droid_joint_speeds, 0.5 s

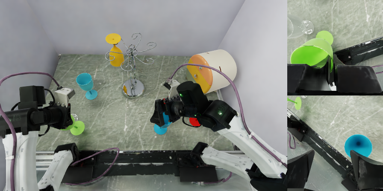R joints 46 54 63 -53 -9 22, 142 -99 253, 39 63 -67, 55 -75 -38, 86. L joints 9 44 63 -82 18 21, 126 286 221, 49 -23 -84, -30 -95 9, 6. Camera -124 -4 854, 52 -4 -86, -1 -100 4

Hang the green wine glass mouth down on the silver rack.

[-0.06, -0.18, -0.20, 0.27, -0.03, 0.37, 0.00, -0.82, -0.08, -0.15, 0.60, -0.23, -0.58, 1.00]
